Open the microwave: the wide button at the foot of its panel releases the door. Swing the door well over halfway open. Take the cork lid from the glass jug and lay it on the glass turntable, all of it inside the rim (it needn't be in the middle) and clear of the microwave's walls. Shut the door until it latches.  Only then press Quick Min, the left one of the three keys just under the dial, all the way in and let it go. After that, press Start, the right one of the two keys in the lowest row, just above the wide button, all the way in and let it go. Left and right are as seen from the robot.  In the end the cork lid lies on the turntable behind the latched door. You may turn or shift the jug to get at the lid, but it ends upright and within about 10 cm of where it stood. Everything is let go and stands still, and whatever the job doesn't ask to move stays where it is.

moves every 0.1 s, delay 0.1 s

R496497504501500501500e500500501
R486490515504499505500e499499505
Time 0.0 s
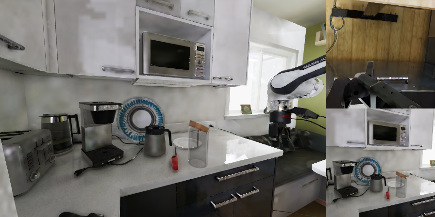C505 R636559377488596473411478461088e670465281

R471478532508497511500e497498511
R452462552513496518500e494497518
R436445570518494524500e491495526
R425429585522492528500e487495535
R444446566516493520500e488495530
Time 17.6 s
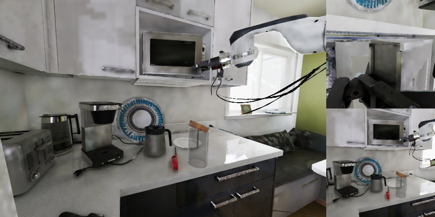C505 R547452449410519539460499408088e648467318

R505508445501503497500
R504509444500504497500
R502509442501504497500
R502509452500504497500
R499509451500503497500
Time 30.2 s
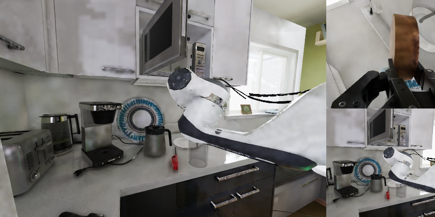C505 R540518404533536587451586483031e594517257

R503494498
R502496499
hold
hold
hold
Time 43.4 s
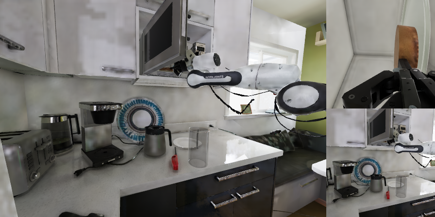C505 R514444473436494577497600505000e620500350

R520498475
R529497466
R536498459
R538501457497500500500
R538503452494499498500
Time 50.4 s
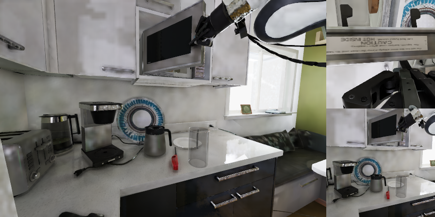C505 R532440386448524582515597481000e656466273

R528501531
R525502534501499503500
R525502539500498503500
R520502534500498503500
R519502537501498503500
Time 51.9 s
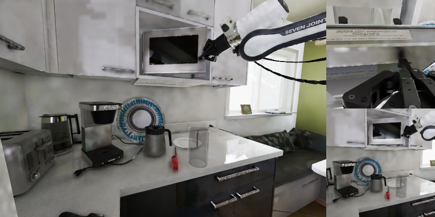C505 R552442425447523582514597482000e657463292

R503493542503499504500
R501493545504499504500
R499493547504499504500
R498493551504499504500
R498492544504500504500
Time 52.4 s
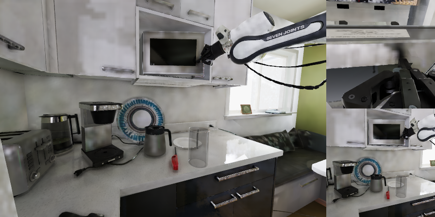C505 R553442440446522582512598482000e654464303

R497492546505500504500
R496491546505500504500
R496491546505500504500
R496491544505501504500
R496491539505501504500
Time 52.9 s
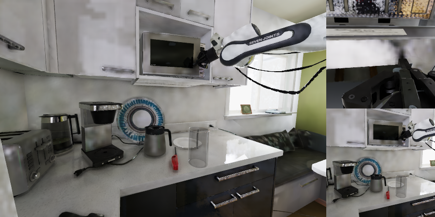C505 R552442454445520581512598484000e648466314

R498490533504501504500
R500490528504501503500
R502489525504501503500
R502490522504502503500
R503491523503502503500
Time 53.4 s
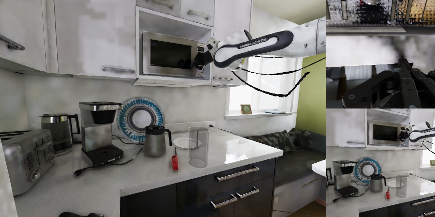C505 R549442462445518581511598486000e644469321

R503492522503502503500
R503492522503502503500
R504492521503502503500
R504493520503502502500
R504493519503502502500
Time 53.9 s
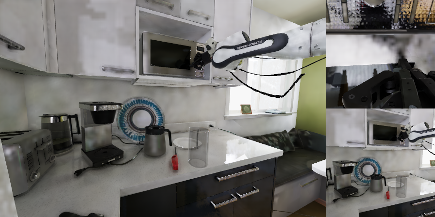C505 R548442465445517581510599486000e643470324

R504493518503502502500
R505493517502502502500
R505493515502502502500
R506493513502502502500
R507494511
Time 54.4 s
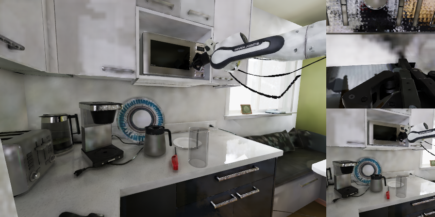C505 R547442467445516582509599487000e642472326

R507494511
R507494511
R507494511
R507494511
R507494511
R507494511
R507494511
R507494511
R507494511
R511494501
R516494491
R525493493502502501500
R533493495502502502500
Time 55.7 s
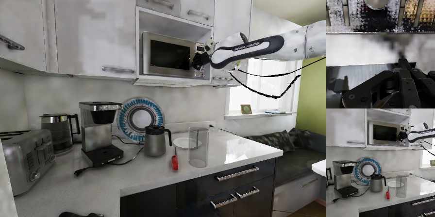C505 R548441466445516582509599487000e642471326

R536494498502501502500
R533497499503502501500
R528498500503502501500
R523499500502502501500
R521499501502502501500
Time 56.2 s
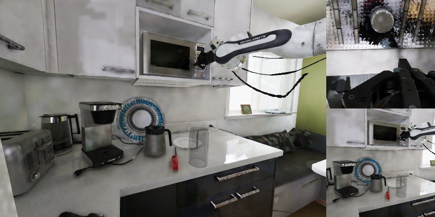C505 R555439467444515582508599488000e645470324

R521498501502502501500
R521498501502502501500
R521498501502503501500
R521498501502503501500
R518499500502503501500
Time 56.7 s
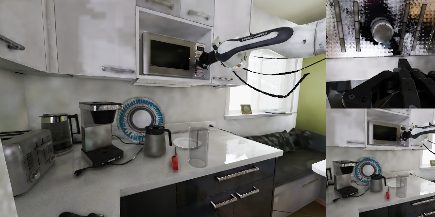C505 R559439468444514581508599488000e645470323

R515499499502503501500
R514499498501503501500
R513499498501503502500
R513499498501503502500
R513499498501503502500
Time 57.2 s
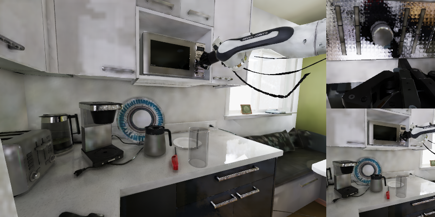C505 R560439469444514582508599489000e646469323

R511500498
R508500498
R504500498
hold
hold
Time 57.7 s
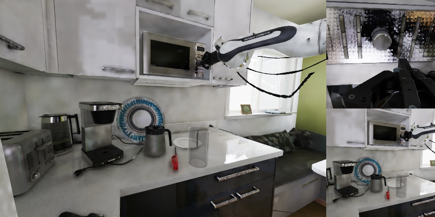C505 R563438468446513583507599490000e647469321

hold
hold
hold
hold
hold
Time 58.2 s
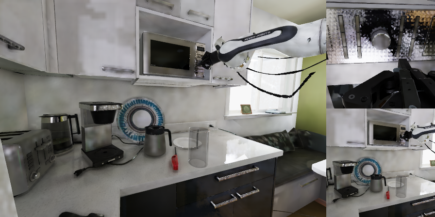C505 R563439468446513583506599489000e647468321

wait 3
R498499505
R496499509
R496499509
R495498510
R495498510
R495497510
R495497509
R495498509
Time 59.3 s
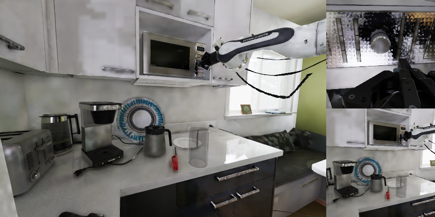C505 R563439470446512583505599489000e646469323

R495498508
R494498508
R494498508
R494498508
R494499508
